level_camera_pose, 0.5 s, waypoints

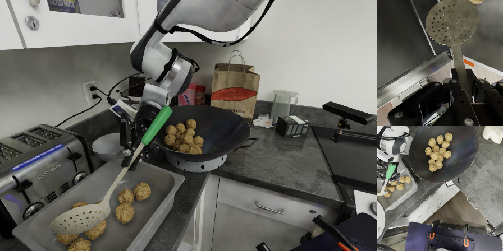R -139 285 349, -20 43 -88, 51 81 28, 17. Camera 492, 0 46 89, 100 -1 0
R465571337480543412551581528017

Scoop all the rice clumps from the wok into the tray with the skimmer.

R483550357485572432549565558000
